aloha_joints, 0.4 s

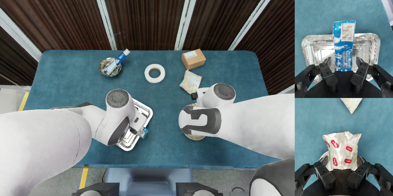R joints 15 10 -14 -156 9 165 -59, 399 -255 32, 0 0 -100, 13 -99 1, 85. L joints -15 6 -8 -156 3 162 51, 365 86 50, 0 0 -100, -84 54 0, 72. Camera 179 -8 831, 38 0 -92, 0 -100 -1
[-0.262, 0.106, -0.148, -2.718, 0.055, 2.819, 0.898, 0.84, 0.265, 0.172, -0.243, -2.720, 0.149, 2.889, -1.035, 1.00]

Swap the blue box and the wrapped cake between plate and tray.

[-0.259, 0.113, -0.143, -2.715, 0.060, 2.823, 0.887, 0.85, 0.256, 0.183, -0.233, -2.710, 0.149, 2.887, -1.034, 1.00]
